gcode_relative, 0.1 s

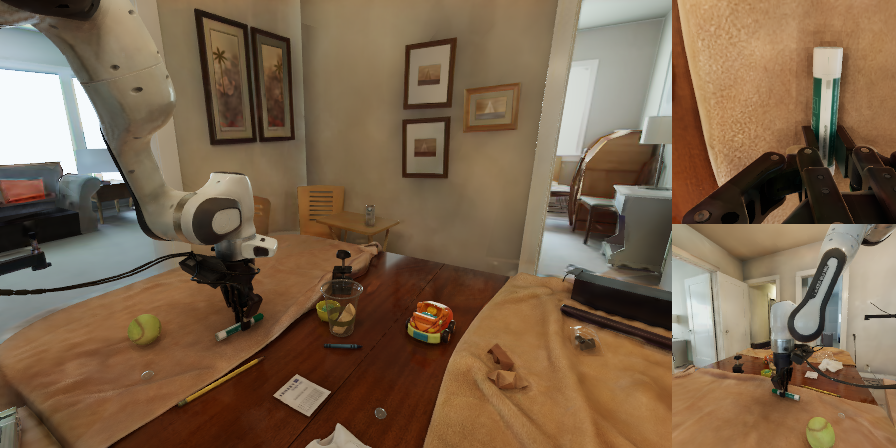R 472 201 24, 0 0 -100, -13 99 0, 19. Camera 192 -445 445, 64 72 -27, 75 -66 -1

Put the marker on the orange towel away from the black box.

G91 G1 X0.0 Y0.0 Z0.0 A0.0 B0.0 C0.0 S3.3
